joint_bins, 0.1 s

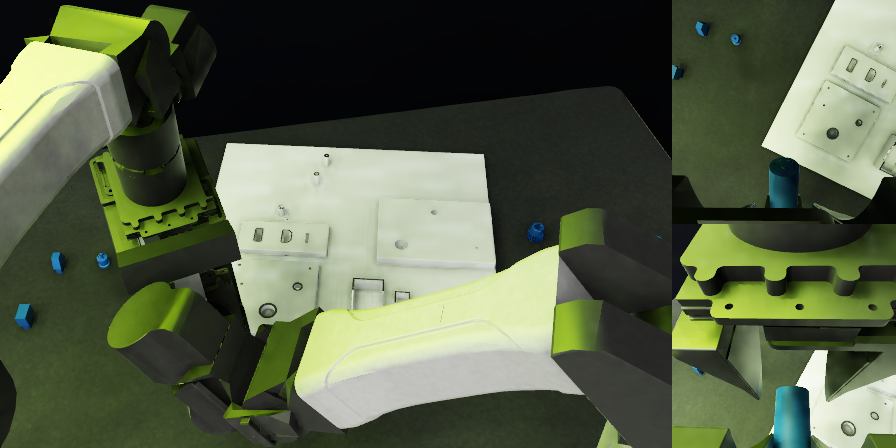R joints 64 96 56 7 48 25, 284 80 127, 91 19 -37, 21 -98 0, 29. L joints -27 106 105 -78 -8 -39, 310 85 181, 22 4 -97, 21 -98 0, 48. Camera -131 12 717, 65 -12 -75, -19 -98 0

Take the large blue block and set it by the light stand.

128 128 128 128 128 128 0 128 128 123 132 128 128 167
